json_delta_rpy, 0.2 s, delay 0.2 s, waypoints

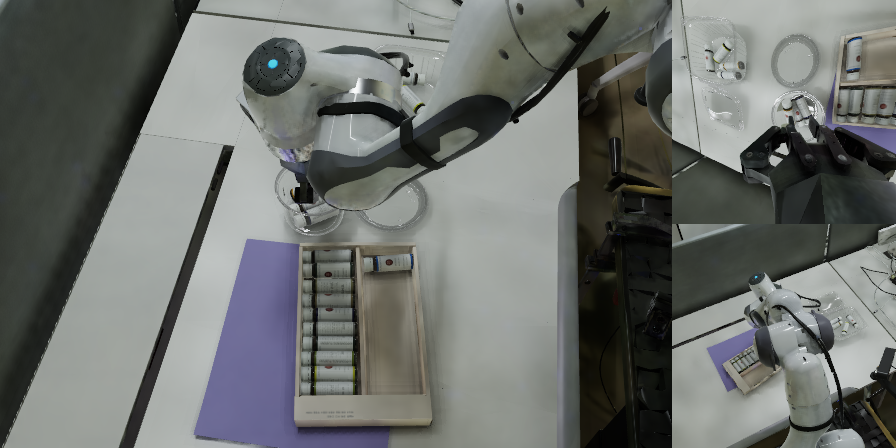R 642 -237 111, -6 -33 -94, -12 94 -32, 28. Camera 498 471 996, 9 -58 -81, -99 -16 0

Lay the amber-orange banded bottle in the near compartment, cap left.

{"arm": {"position": {"x": 5.4, "y": -13.9, "z": -3.2}, "rotation": {"roll": -1.7, "pitch": 1.0, "yaw": 17.9}, "grip": 0.35}}
